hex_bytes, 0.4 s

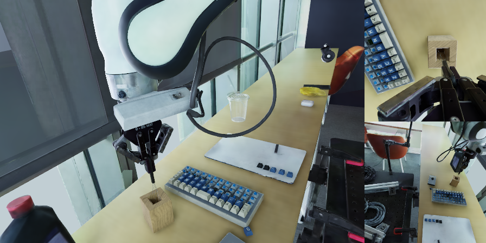R -99 286 409, 1 100 0, -85 1 -53, 8. Camera 450, -4 41 91, 100 9 0

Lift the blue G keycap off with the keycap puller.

8027FA888800800800FFB
